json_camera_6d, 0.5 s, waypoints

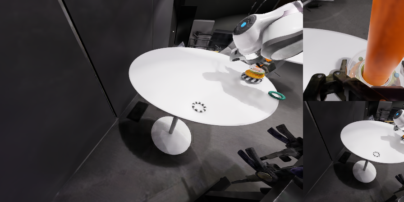R 631 -191 547, 80 29 53, 19 71 -68, 84. Camera 329, 1 -69 -73
{"arm": {"position": [0.631, -0.191, 0.547], "rotation": [0.570, -0.641, -0.514, 0.191, 0.712, -0.676], "gripper": 0.084}}

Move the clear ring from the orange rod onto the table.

{"arm": {"position": [0.630, -0.191, 0.545], "rotation": [0.570, -0.642, -0.513, 0.193, 0.711, -0.676], "gripper": 0.044}}
